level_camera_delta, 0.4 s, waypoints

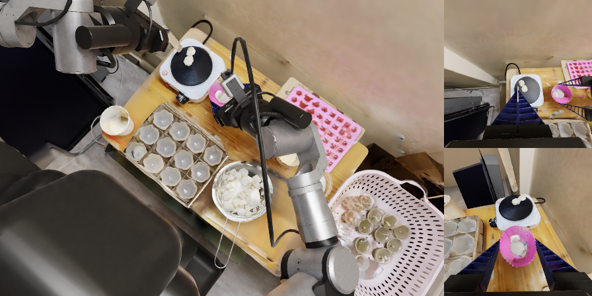R 0 836 314, -52 60 61, 76 0 65, 74. L -136 709 428, 43 75 51, 78 -2 -63, 2. Camera 935, 0 98 19, 100 0 0

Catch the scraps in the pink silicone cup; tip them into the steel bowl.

R505479447501500502493 L500500500500500500498
